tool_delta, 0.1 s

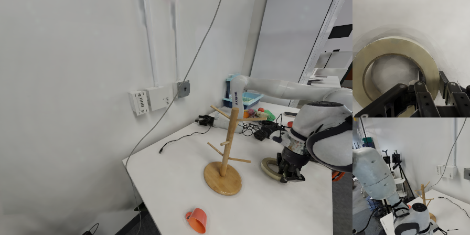R 441 483 319, 0 100 0, -25 0 -97, 22. Camera 499, -2 45 89, 100 5 0

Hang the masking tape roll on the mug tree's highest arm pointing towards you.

R501501480500500500478
